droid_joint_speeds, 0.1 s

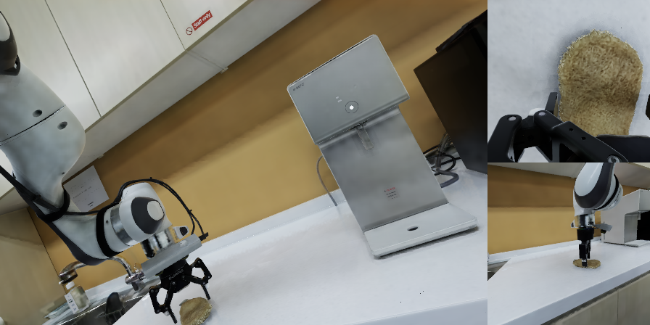R joints 12 15 9 -129 -3 144 -24, 511 193 15, 1 1 -100, -72 69 0, 88. Camera 38 -295 271, 93 37 3, 34 -83 -45

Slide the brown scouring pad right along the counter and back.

[-0.01, -0.01, 0.01, -0.01, 0.00, 0.00, 0.00, 0.00]
